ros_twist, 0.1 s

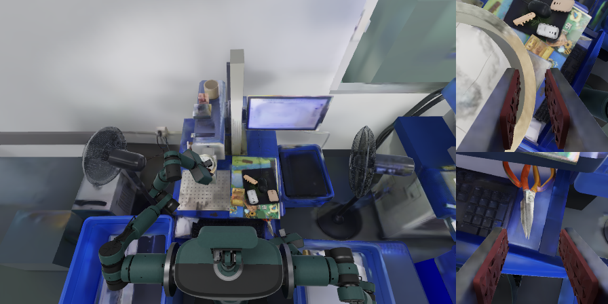R 235 -259 144, 60 15 -79, 25 -97 0, 33. L 411 94 511, 24 -41 -88, -87 -50 -1, 15. Camera -126 -17 1490, 55 2 -83, 1 -100 -2

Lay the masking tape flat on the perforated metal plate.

right_twist: {linear: {x: 0.000, y: 0.000, z: 0.000}, angular: {x: 0.00, y: 0.00, z: 0.00}}
right_gripper: {position: 0.032}
left_twist: {linear: {x: -0.001, y: 0.001, z: -0.007}, angular: {x: 0.01, y: 0.01, z: 0.07}}
left_gripper: {position: 0.000}
